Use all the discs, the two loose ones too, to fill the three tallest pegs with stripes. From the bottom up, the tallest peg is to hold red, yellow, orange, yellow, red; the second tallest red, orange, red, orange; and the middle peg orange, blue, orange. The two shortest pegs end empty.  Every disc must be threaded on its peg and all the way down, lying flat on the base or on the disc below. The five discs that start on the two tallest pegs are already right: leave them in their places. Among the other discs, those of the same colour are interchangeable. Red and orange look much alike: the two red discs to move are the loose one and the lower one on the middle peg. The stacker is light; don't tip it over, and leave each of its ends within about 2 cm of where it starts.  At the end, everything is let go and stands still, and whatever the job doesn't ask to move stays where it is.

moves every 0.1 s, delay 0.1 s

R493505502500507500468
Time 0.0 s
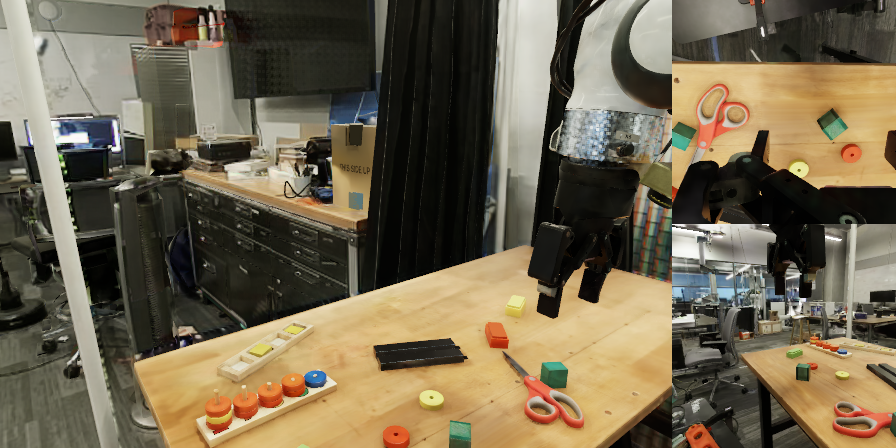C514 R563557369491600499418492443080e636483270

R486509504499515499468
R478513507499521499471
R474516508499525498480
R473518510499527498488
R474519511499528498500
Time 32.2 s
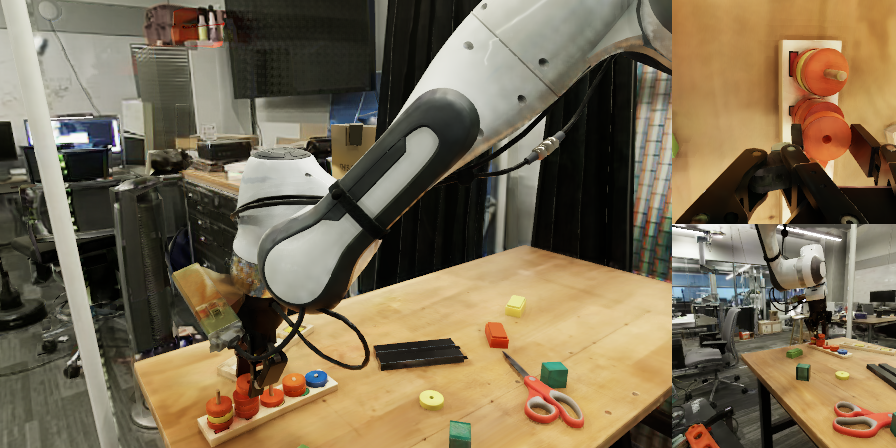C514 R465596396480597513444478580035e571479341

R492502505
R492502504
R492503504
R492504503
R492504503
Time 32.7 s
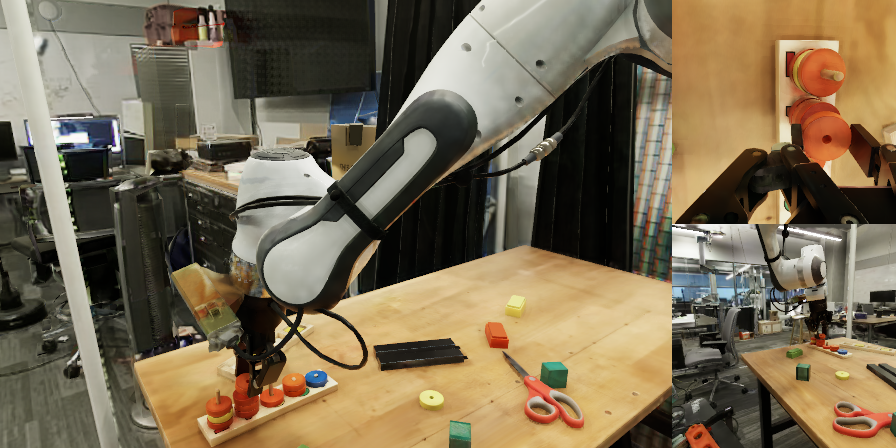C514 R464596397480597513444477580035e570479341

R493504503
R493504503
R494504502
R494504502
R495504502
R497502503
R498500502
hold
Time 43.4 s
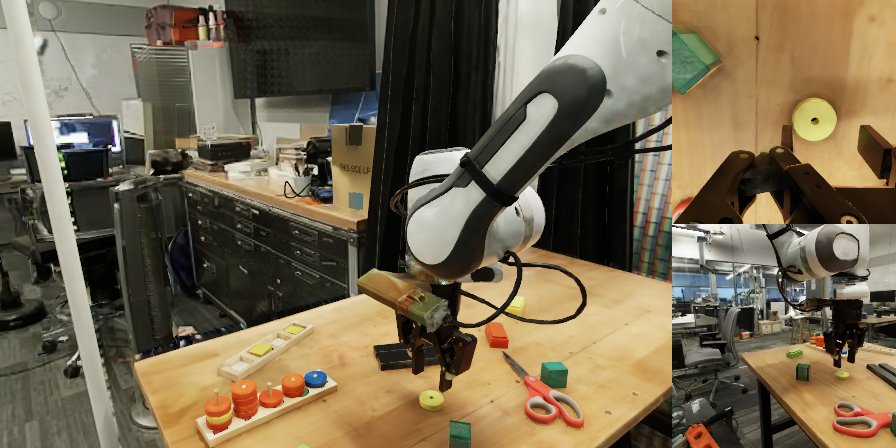C514 R533601404499600500441499581048e591468325

R502498498
R502498498
R501498498
R501498499
R501498499
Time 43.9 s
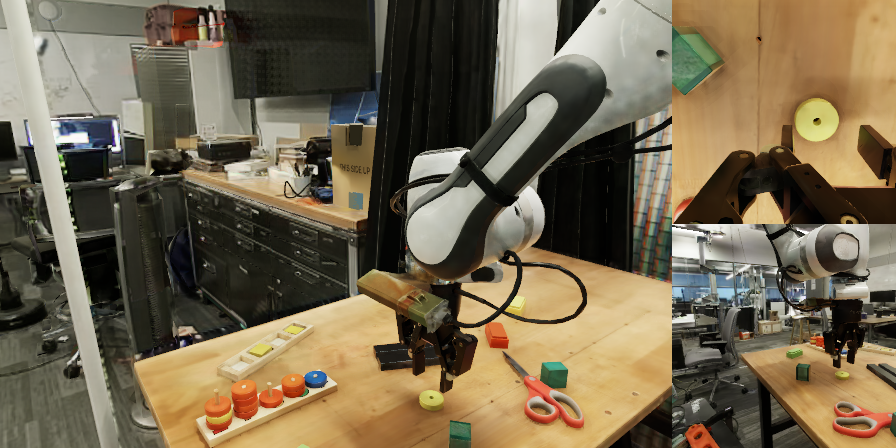C514 R534601404500600500441500581048e591468325

R501498499
R501498499
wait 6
R500508499
R500513499
R500517499
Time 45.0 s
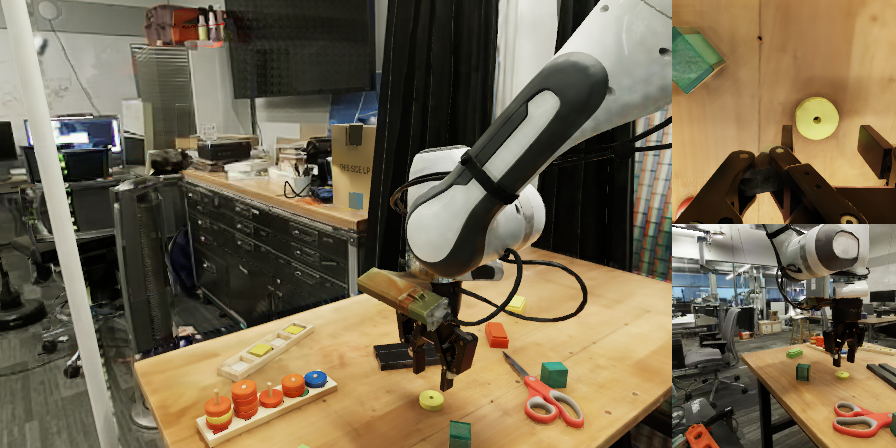C514 R534601403500600500442500581048e591468325

R499517501
R497518502
R496518503
R496518504
R496518504
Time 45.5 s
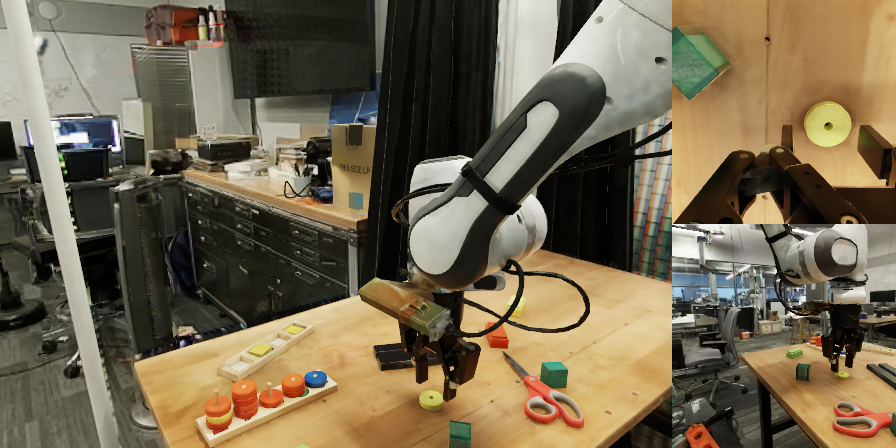C514 R535605402501600499442501581048e590468327

R496518504
R496515504
R497512504
R497509504
R497507505
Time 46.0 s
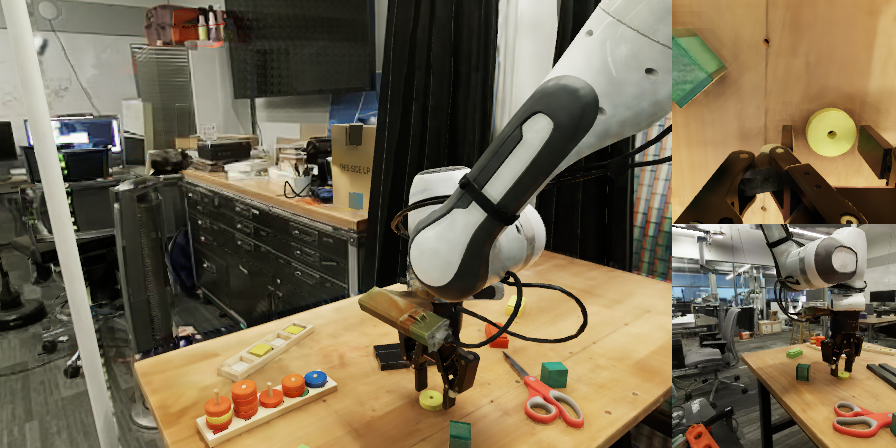C514 R535607402501600499442501581048e589469329

R497507505
R497507505
R498507503
R499505502
R500503502
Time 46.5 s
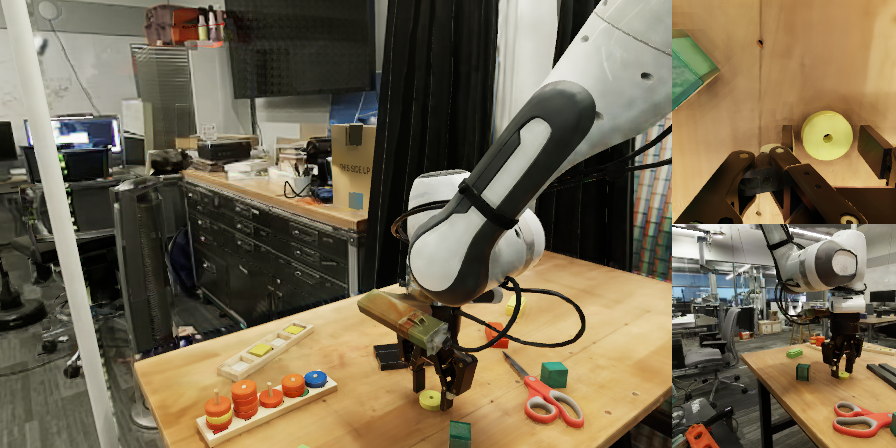C514 R534609403500600500442500581048e589469330

hold
hold
hold
hold
hold
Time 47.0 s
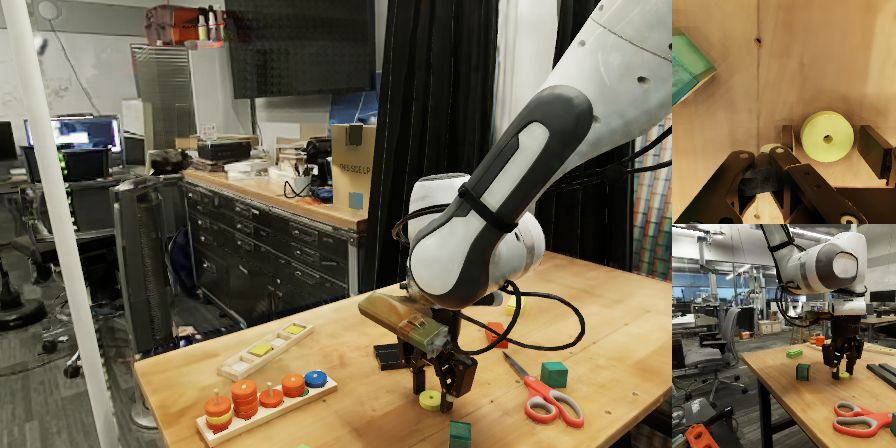C514 R534609404500600500442500581048e588469331

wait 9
R500499499500499500460
R500499499500499500460
R500499499500499500460
R500499499500500500463
R501500499500500500464
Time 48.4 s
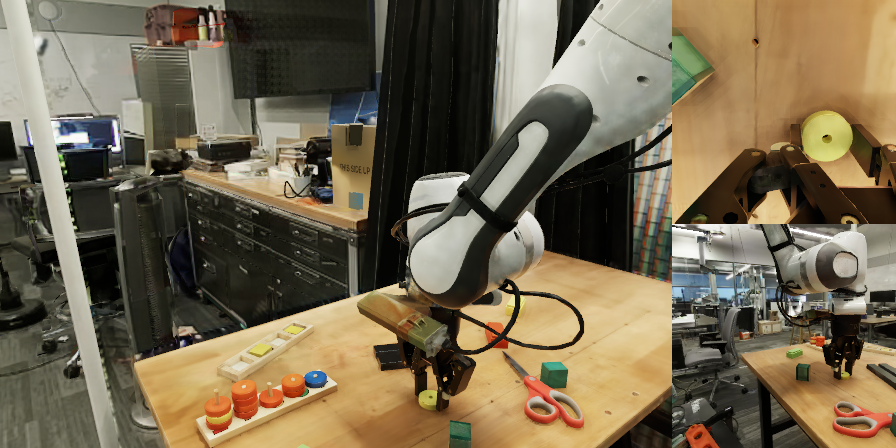C514 R534609403500600500442500581036e589469330

R501500499500500500464
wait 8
R501492499
R501485499
R501468499
R500454498
R493449497500500502490
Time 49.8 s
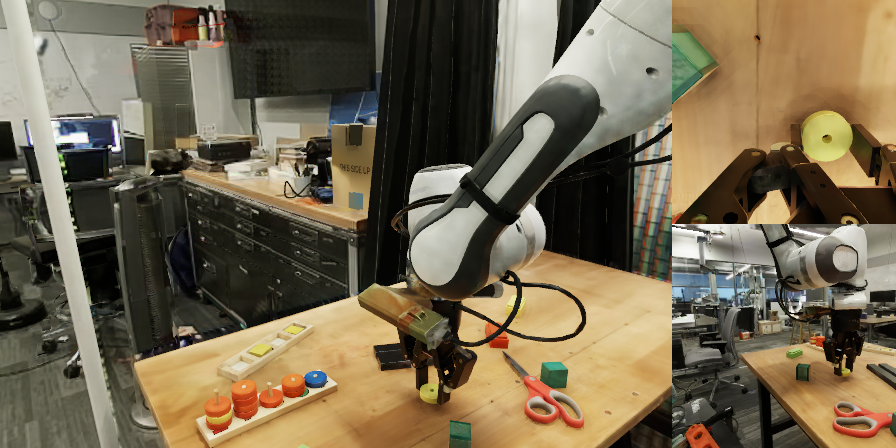C514 R534603404501600501442500581036e590468326

R486450496500500504490
R472463493500500505490
R462476491500500505490
R467489493499500504490
R462497492499501504490
